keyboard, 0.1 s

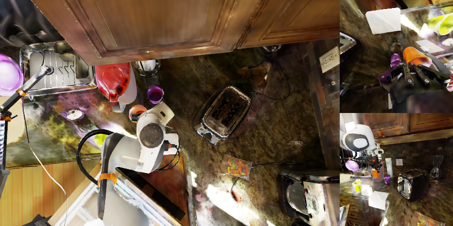R -90 1026 186, -11 94 34, -99 -13 5, 8. Camera 1211, 0 98 19, 100 0 0

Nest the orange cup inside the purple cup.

> d6 r1 w11 e4 x7
